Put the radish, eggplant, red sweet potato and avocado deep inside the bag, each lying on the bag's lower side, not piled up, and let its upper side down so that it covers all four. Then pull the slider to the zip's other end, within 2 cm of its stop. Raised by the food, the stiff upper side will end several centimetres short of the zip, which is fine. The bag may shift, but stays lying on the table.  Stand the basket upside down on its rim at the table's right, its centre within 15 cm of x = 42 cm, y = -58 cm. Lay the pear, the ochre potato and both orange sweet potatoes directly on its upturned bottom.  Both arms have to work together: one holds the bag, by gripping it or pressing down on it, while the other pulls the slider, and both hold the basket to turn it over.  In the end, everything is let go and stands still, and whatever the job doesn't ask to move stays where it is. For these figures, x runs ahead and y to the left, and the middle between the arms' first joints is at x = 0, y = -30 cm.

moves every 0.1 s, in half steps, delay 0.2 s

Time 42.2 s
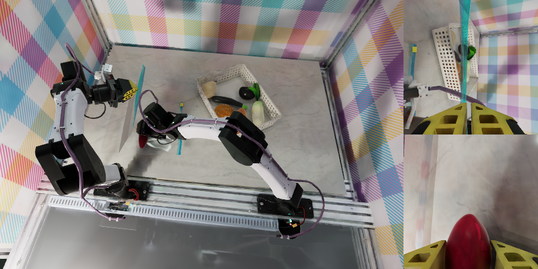C562 R444709366434569530575566512037 L449655378582534546537407503003

R494492484 L496488502
R494492484 L496488502
R494492484 L496488502
R495492486 L496488502
R497492488 L496488502
R499492492 L496488502
R500492496 L496492502
R500492496 L498496502
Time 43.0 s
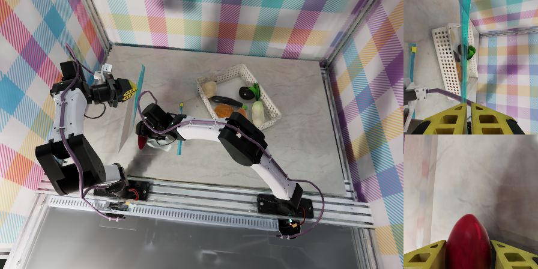C562 R444709365434570529575565512037 L448654378582534547536407504003

R500492496
R500492496
R500492496
R500492496
R500492498
R500492498
R498492498
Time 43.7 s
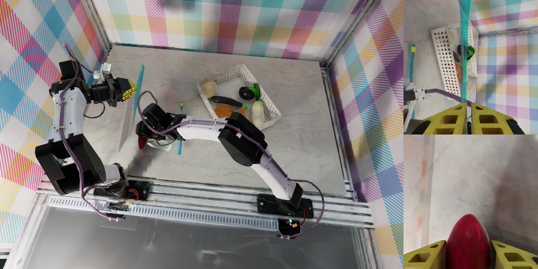C562 R444709364435570529575565512037 L448654378582533547536407503003

R498490498
R498490498
R496490500
R496488500
R496488500
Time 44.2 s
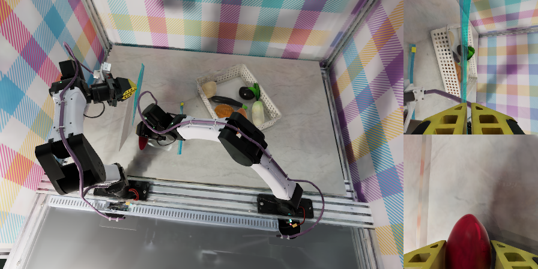C562 R444710364435571528576564511037 L448654378582533547536407502003

R496488500
R496478500 L500496500
R496470500 L500494500500500498499
R498466500 L502486500499500494498
R498460502 L504480500499500490499
R500460502 L504472500499500486499
R502458504503500506490 L504468500498500482498
R505458506503500506490 L504466500498500482499
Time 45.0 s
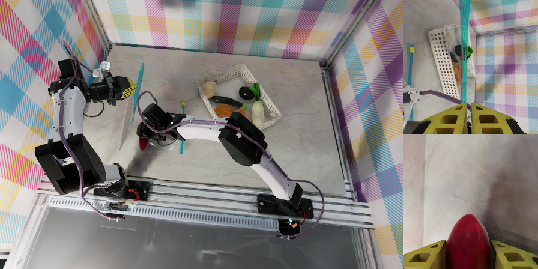C562 R445710364437573527577563511037 L448652378583531547534406501003

R509458505503500506490 L506466499498500484499
R511462505503500506490 L506472499499500488499
R515470505503500506490 L504476498499500490499
R515480505503500506490 L504482498499500494499
R514488503 L504484496
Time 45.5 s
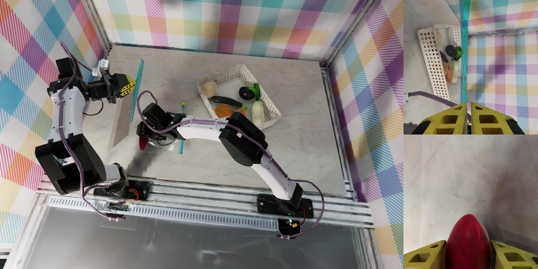C562 R445709364436572527576564511037 L448649379585525547527404502003

R510492503503500506490 L506484495
R510492503 L506484495
R511492505 L506484495
R510492503 L506486495
R510492503 L506484495
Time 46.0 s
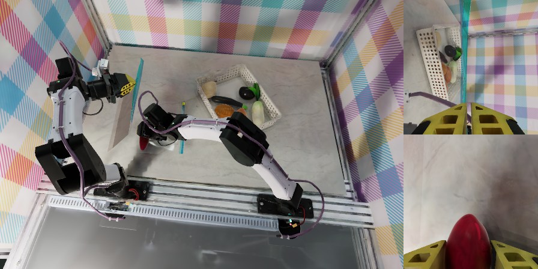C562 R445709364435571528576564511037 L448649379585525547527404502003

R512492503 L506486495
R512492503 L506486495
R510492503 L506486495
R512492503 L506486495
R512492503 L506486495
R512492503 L506486495
R512492503 L506486495
R512494501 L505488493
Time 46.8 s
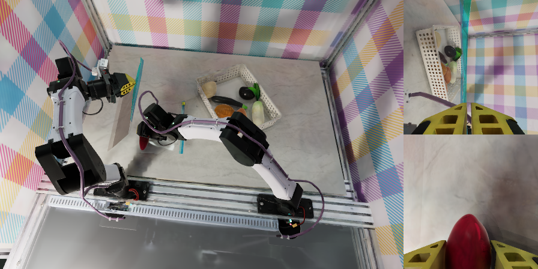C562 R445709364435571528575565511037 L448648379585525547527404502003

R510494499 L505490493
R508494499 L505492493
R510496501 L505492493
R510496501 L505492493
R510496501 L505492493
R510496501 L505492493
R510496501 L505492493
R506496499 L503492494
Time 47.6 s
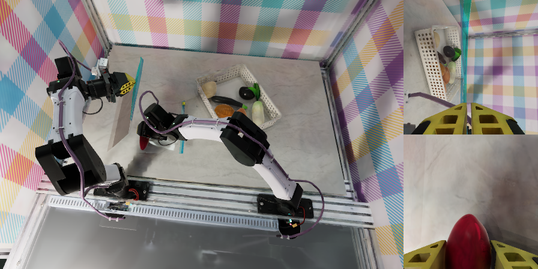C562 R446709364435570528575565511037 L448648379585524547526404503003

R502494498 L504494496
R500496498 L504496496
R500496500 L504496496
R502496500 L502498496
R502496500 L502498496
R500486500 L502500496
R500476502 L504504496
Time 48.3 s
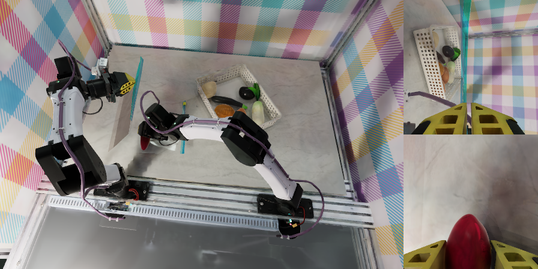C562 R446709364435570528575565511037 L448647379585524547526403503003

R496470502 L504506496500502502499
R492464501 L502510496500502504499
R478464502 L500514496501500506499
R466464505 L500518498501500508499
R467466507 L500516498501500508499
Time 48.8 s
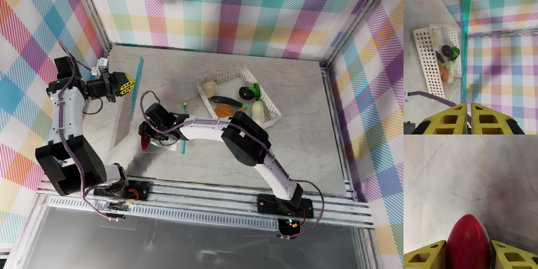C562 R447708363436572527576564510037 L449647379585524547525403503003

R466490503 L500522498501500510499
R474518499 L498526498501500510499
R474524499 L496526498501500510499
R478528500 L496530498499500512499
R482528502 L496532498497500512499
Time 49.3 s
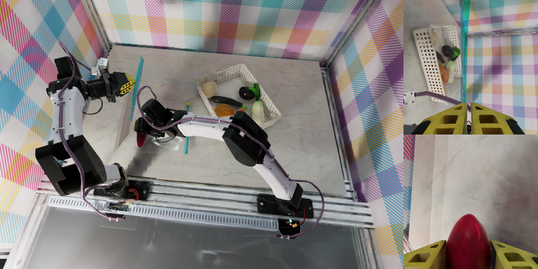C562 R443704364434570527574566512037 L449647379585524547526403501003

R482526504 L496534498497498512499
R482524504 L494532501497498512499
R482524504 L494532503497498510499
R482522504 L494532503497498510499
R482520504 L494532503497498510499
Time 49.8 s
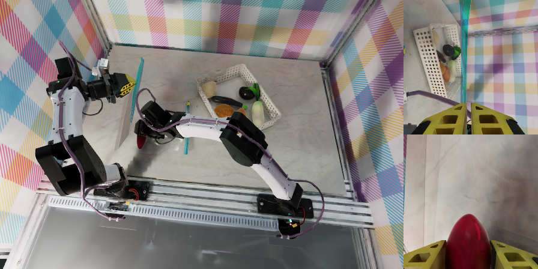C562 R443707364435571527575565511037 L449648378585524546527404500003

R482518504 L494532503495498511499
R482518504 L494532503495498511499
R482518504 L494532505495498511499
R482518504 L494530505495498511499
R482518504 L494530505495496511499
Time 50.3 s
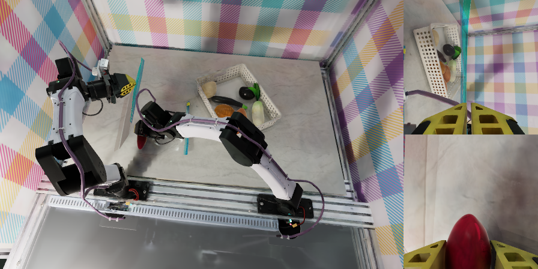C562 R443707364435571527576565511037 L449648378585524546527404500003

R482518504 L494530505495496511499
R484514504 L494530505495496511499
R486500503 L492530505495496511499
R489488507 L492530505495496511499
R489490507 L492528505497496510499
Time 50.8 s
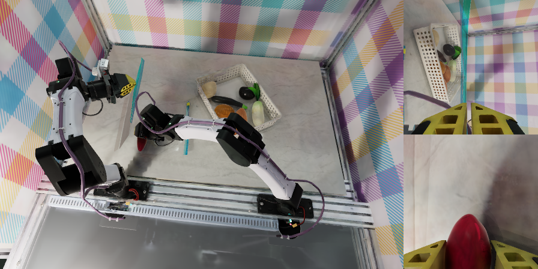C562 R442710363435572526576564511037 L449648378585524546528404500003

R489490507 L494528505497498508499
R489490507 L494528505497498508499
R489490507 L494528505497498508499
R489490507 L494528505497498508499
R489490507 L494528505497498508499
R491490507 L494528505497498508499
R492490505 L496526502495498507499
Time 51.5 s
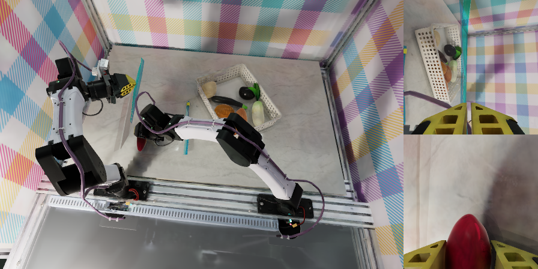C562 R442710363435571526575565511037 L449648378585525546529404500003

R496492504 L498522500494498505499
R498494504 L500516498
R499494506 L500512498
R499494506 L500512498
R499494506 L500510496
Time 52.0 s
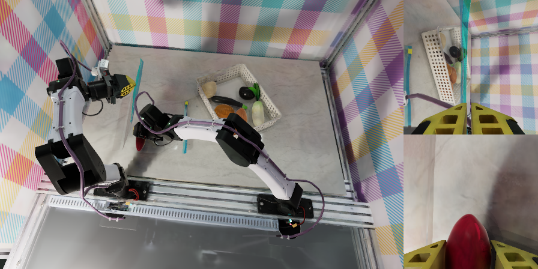C562 R441710363434571526575565512037 L448650379583528547532405500003

R499494506 L502510496
R499494506 L502510496
R499494506 L502510498
R498496504 L500510498
L502510496
L502510496
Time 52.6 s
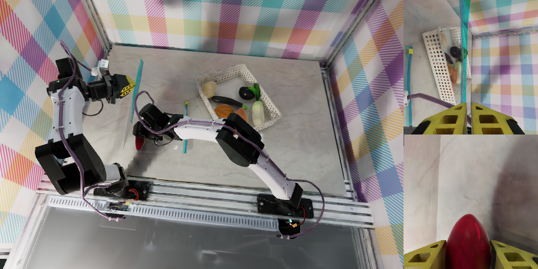C562 R441709364434570527574566512037 L448650379583528547532405500003

L502510496
R502502502502500500517 L502510498
R502502502500500500517 L500510498
R502502502500500500516 L500510496
R504504502 L500510496
R502504500 L502510496
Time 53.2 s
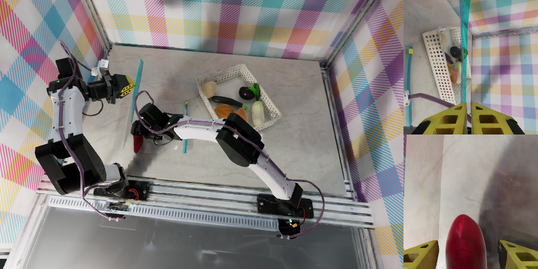C562 R441709364434570527574566512053 L448650379583529547532405500003

R504504500 L502510498
R512494497 L502510498
R520484494 L502510498
R537468486 L502510498
R554450479 L502510498
R581426482501498494500 L500510498
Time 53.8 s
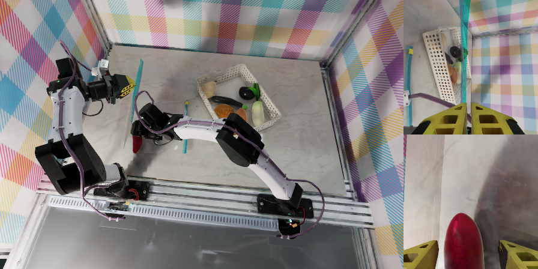C562 R441709364433569527574566512053 L448650379583529547532405500003

R594400491503494494500 L500510498
R614382513509486487500 L500510498
R636382531512476479500 L502510498
R656402539511470469500 L502510498
R669426528508462463500 L502510498
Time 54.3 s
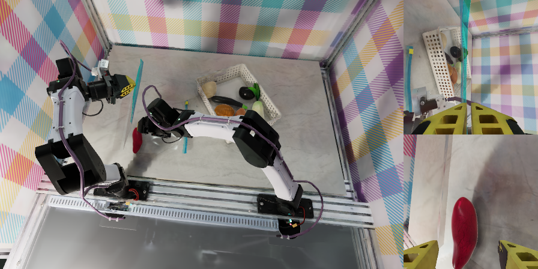C562 R454693365435570529576563517053 L448650379583529547532405500003

R672446514506456459500 L500510498
R669450506506452461500 L500510498
R671456506506450463500 L500510498
R673462505507448465500 L502510498
R673476501507448465500 L502510498
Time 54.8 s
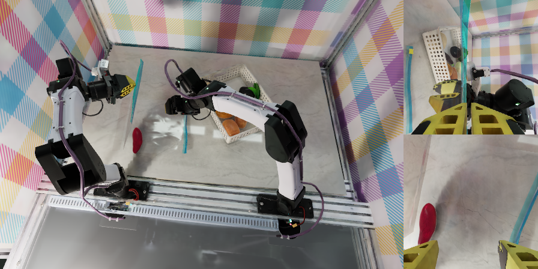C562 R485684378448582525584543533053 L448650379583529547532405500003

R671486498507446467500 L502510498
R666500492507446467500 L500510498
R662512490505444469500 L500510498
R643520484503450474500 L500510498
R624530474500454476500 L502510498
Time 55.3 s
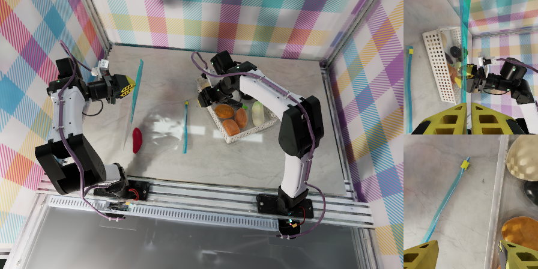C562 R516685389461590522581522554053 L448650379583529547532405500003

R595526465496460482500 L502510498
R577518462495466486500 L500508498
R558512460493474489500 L500506498
R550510459491480491500 L500504498
R540508456489484493500 L500504498
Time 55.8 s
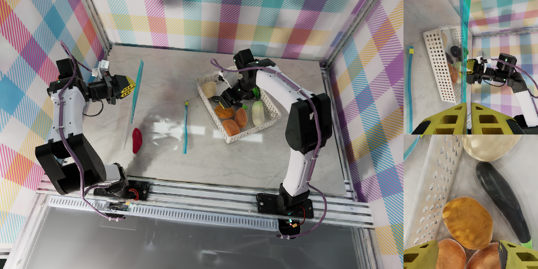C562 R533690392468593520572510569053 L448651378583529547532405501003

R536508456489488495500 L500504498
R530506455487492495500 L502504498
R526504455488494497500 L502504498
R522498458488496497500 L502504498
R522500458488496497500 L500504498
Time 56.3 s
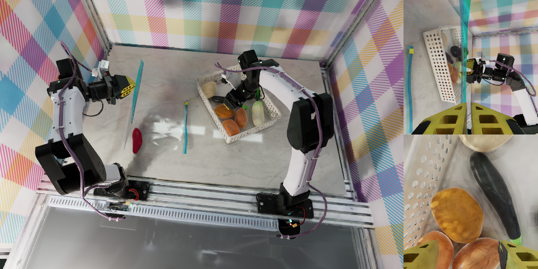C562 R536692392469593519568508573053 L448651378583529547532405501003

R522498458488496497500 L500504498
R522498458488498497500 L500504498
R522498458488498497500 L502504498
R522500458488498497500 L502504498
R522500458488498497500 L500504498
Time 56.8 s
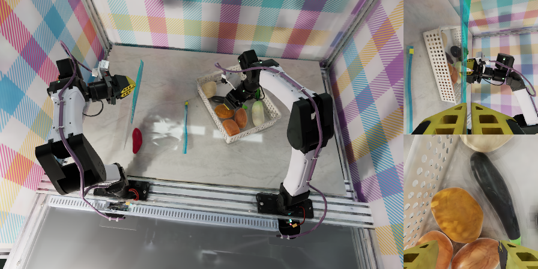C562 R536692392469593519567508574053 L448651378583529547532405501003

R522498458488498497500 L500504498
R522498458488498497500 L500504498
R522498458488498497500 L502504498
R520498458488498499500 L502504498
R520498458488498499500 L502504498
R518496462490498499500 L500504498
R515490466492498499500 L500504498
R513490469492498501500 L500504498
R513488469492498501500 L502504498
R513488469492498501500 L502504498
R513488469492498501500 L502504498
R513488471492498501500 L500504498
R513488471494498501500 L500504498
R509490473494498501500 L500504498
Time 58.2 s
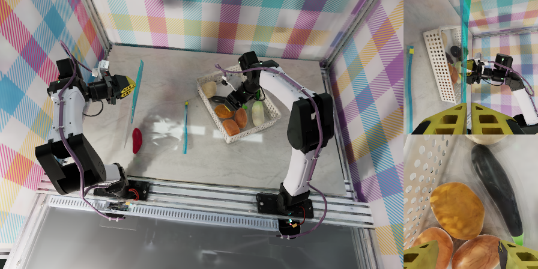C562 R537693390470594516567509574053 L448651378583529547532405501003

R508492475494498501500 L502504498
R506494477494498501500 L502504498
R506494479 L500504498
R506494479 L500504498
R506494479 L500504498
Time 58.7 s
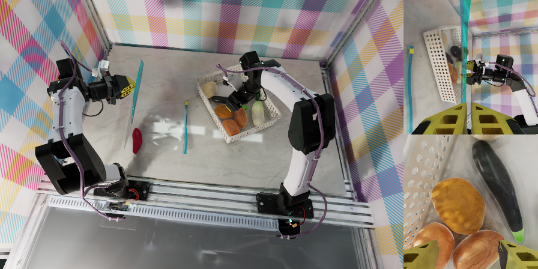C562 R538692390470594516567509574053 L448651378583529547532405501003

R504500498496486500495 L502504498
R502506516498474498495 L502504498
R499512534500466496500 L502504498
R494524545499460494500 L500504498
R494536539495456492500 L500504498
R495536535493454493500
R499534534495454492500
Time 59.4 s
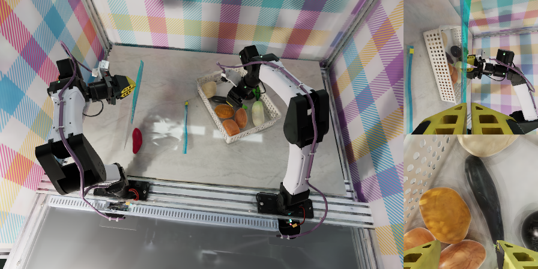C562 R537693399471594516553503585049 L448651378583529547532405501003

R499534532495454492500
R496544520493462495500
R493556511489468495500
R491570495487478495500
R489570491488486497500
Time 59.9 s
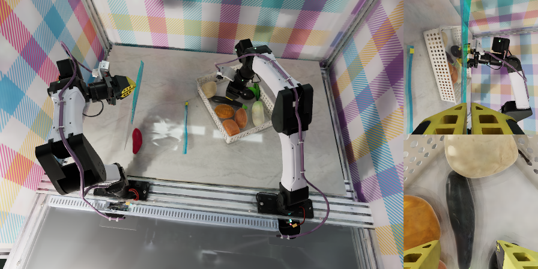C562 R536696408471595513533497594049 L448651378583529547532405502003

R489556489490492499500
R491554489490496501500
R489558489490496501500
R489562493490496501500
R490560499490496501500
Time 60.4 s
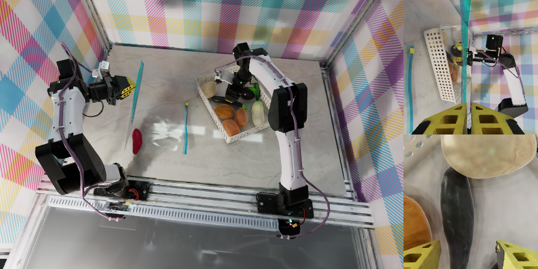C562 R535703409472596510528498596049 L448651378583529547532405502003

R490554499490496501500
R490546503492496501500
R491540507494496501500
R491544507492496501500
R492546503492498501500
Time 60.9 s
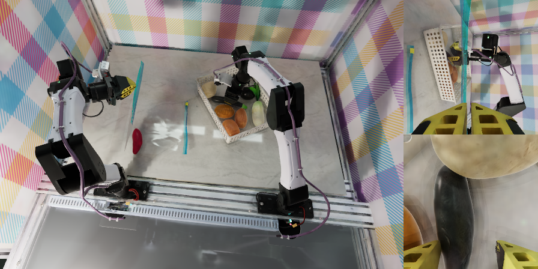C562 R535707411472596509528499596049 L448651378583529547532405502003

R494548501492498501500
R494548497490498501500
R494548497490498501500
R494548497490498501500
R495548494490498501500
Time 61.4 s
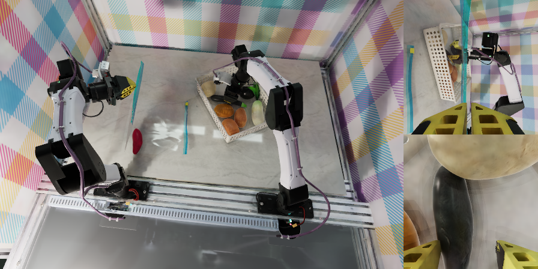C562 R534707412472596510527498596049 L448651378583529547532405502003

R495548494490498501500
R495548494490498501500
R495548494490498501500
R495548494490498501500
R503518494494498501500
R511488493496498502500
R519470488496516496500
R527450485495536490500
R531454487494562484500
R531458485494582478500
R527470483498594478500
R522486478498598478500
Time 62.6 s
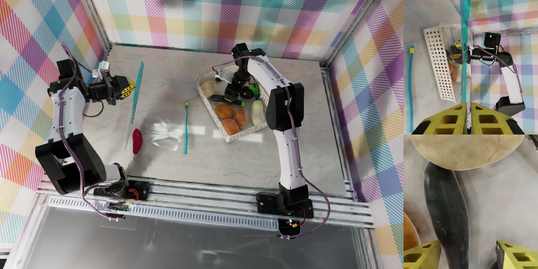C562 R538703413480597515547496588049 L448651378583529547532405503003

R518492476504600480500
R521490484510602481500
R523482490520604482500
R524476498529604485500
R522470500537602486500
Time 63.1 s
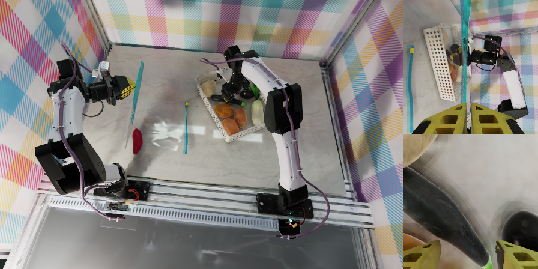C562 R540704409504598519585487550049 L448651378583529547532405503003

R520468502541602488500
R518464504547600491500
R518462504554598495500
R520462502558594496500
R520458502562594496500
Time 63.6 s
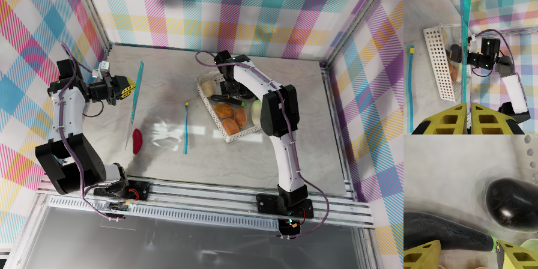C562 R542703408526592529596475493049 L448651378583529547532405503003

R517454504562582498500
R516454502560572500500
R516460500550558501500
R516460500544548500500
R512462501536536499500
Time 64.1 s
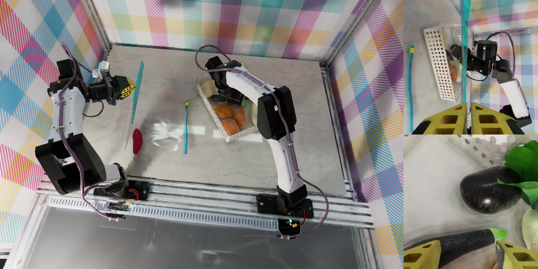C562 R543700408543582539582483445049 L448651378583529547532405503003

R510464499530528499500
R510468497524520498500
R510472495520514496500
R508474495516510496500
R508474495512506495500
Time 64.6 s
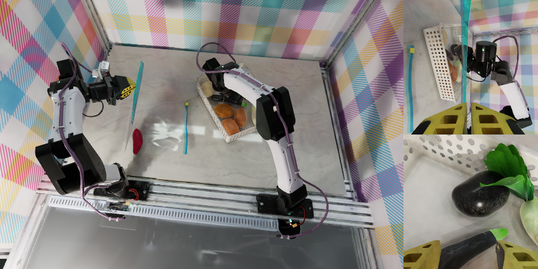C562 R544699408548577542572492431049 L448651378583529547532405503003

R506472497510506495500
R506474495510504495500
R506474495510504495500
R506474495510504495500
R506474495508502495500
